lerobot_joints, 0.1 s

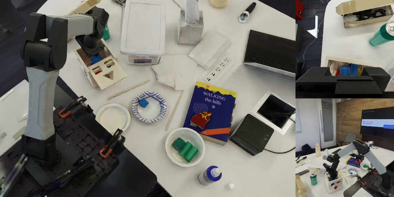R joints 25 137 96 -37 -29 -53, 401 241 114, -2 52 -86, 99 -13 -11, 26. Camera 86 -343 932, 34 29 -89, 65 -76 0
{"j1.pos": 24.8, "j2.pos": 136.7, "j3.pos": 96.4, "j4.pos": -36.9, "j5.pos": -28.7, "j6.pos": -52.6, "grip.pos": 35}

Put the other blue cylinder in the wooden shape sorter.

{"j1.pos": 24.8, "j2.pos": 139.5, "j3.pos": 96.6, "j4.pos": -36.1, "j5.pos": -28.4, "j6.pos": -52.7, "grip.pos": 57}
